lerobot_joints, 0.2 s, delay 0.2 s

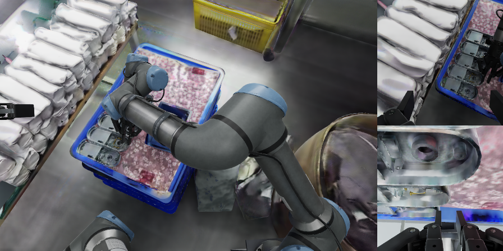R joints -46 -140 -67 -92 132 49, 446 188 53, -73 22 -65, -29 -96 0, 20. L joints -45 -54 -110 -85 70 41, 374 367 438, 48 1 -87, 0 -100 -1, 88. Camera 66 -24 979, 42 -3 -91, -5 -100 1
{"right_j1.pos": -46.1, "right_j2.pos": -140.5, "right_j3.pos": -66.9, "right_j4.pos": -92.4, "right_j5.pos": 131.9, "right_j6.pos": 48.5, "right_grip.pos": 22, "left_j1.pos": -44.9, "left_j2.pos": -53.6, "left_j3.pos": -109.9, "left_j4.pos": -84.8, "left_j5.pos": 70.3, "left_j6.pos": 40.9, "left_grip.pos": 100}

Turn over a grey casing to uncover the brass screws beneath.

{"right_j1.pos": -46.1, "right_j2.pos": -142.1, "right_j3.pos": -68.1, "right_j4.pos": -89.5, "right_j5.pos": 132.1, "right_j6.pos": 48.9, "right_grip.pos": 22, "left_j1.pos": -44.9, "left_j2.pos": -53.6, "left_j3.pos": -109.9, "left_j4.pos": -84.8, "left_j5.pos": 70.3, "left_j6.pos": 40.9, "left_grip.pos": 100}
